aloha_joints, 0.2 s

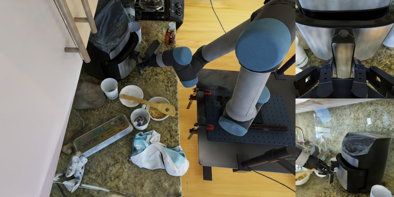R joints -215 -76 138 -202 -83 -6, 533 -178 148, 68 -34 -65, -44 -90 0, 34. Camera 452 443 949, 3 -45 -89, -100 -7 0
[-3.757, -1.322, 2.410, -3.517, -1.454, -0.103, 0.40]

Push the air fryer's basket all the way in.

[-3.795, -1.304, 2.370, -3.496, -1.387, -0.154, 0.00]
